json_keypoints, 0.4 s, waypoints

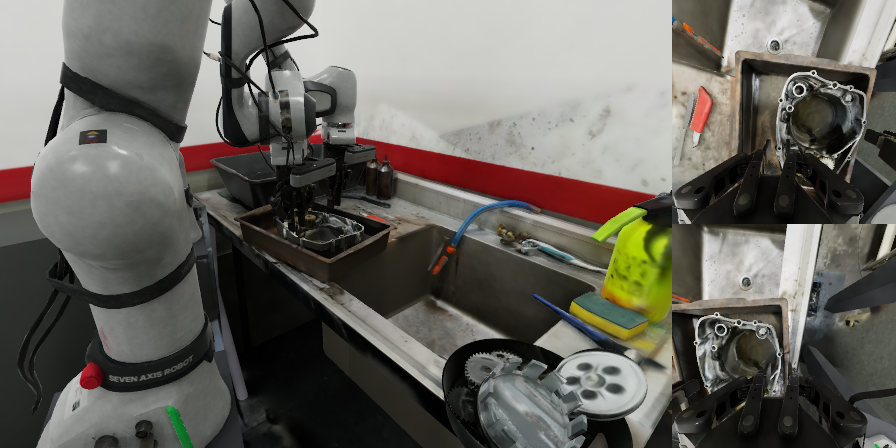R 291 124 129, 5 2 -100, -91 -41 -6, 31. L 431 228 131, -7 -3 -100, -84 -53 7, 28. Camera 65 -701 503, 34 85 -40, 93 -37 0
{"right": {"points": [285.0, 121.2, 249.0, 314.6, 134.1, 130.7, 268.2, 113.2, 127.8]}, "left": {"points": [439.4, 231.5, 250.7, 411.1, 215.3, 132.8, 451.2, 240.6, 129.3]}}

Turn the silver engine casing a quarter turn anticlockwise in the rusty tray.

{"right": {"points": [285.9, 124.1, 249.0, 317.1, 137.1, 131.1, 270.7, 117.0, 127.5]}, "left": {"points": [441.9, 229.7, 249.7, 415.0, 212.1, 131.6, 455.6, 237.8, 128.4]}}
